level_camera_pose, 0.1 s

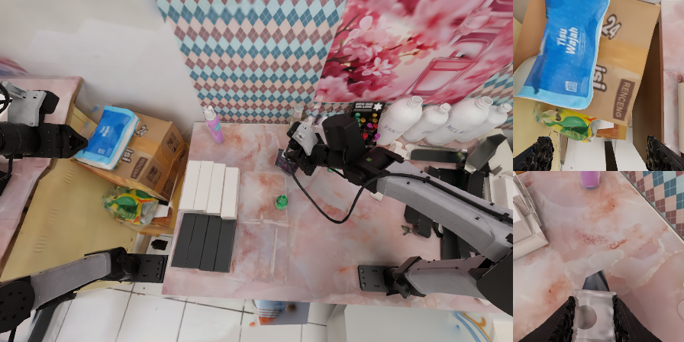R 88 558 285, -64 64 42, 54 -1 84, 24. L -434 412 240, 2 89 46, 100 0 -5, 59. Camera 712, -2 93 37, 100 2 0
R522640321436564542554499584024 L392603310502589546600500495059

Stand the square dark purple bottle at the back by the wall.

R517638326437566540554500584000 L392603310502589546600500495060
